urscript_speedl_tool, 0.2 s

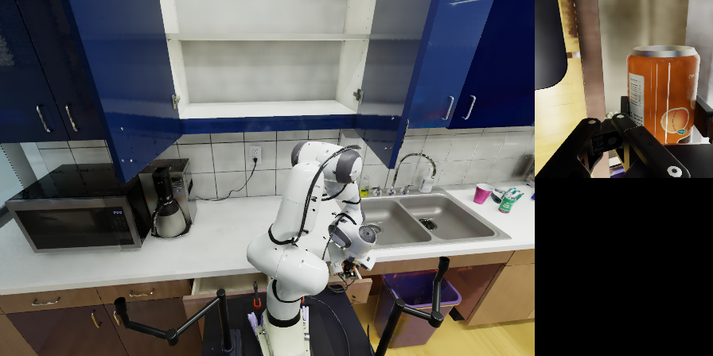R 357 942 838, -5 93 35, -10 -36 93, 56. Camera 1120, 0 47 88, 100 0 0

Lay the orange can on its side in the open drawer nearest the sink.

speedl(in_tool([-0.002, 0.000, 0.000, 0.00, 0.00, 0.00]), a=5)
rq_move(206)
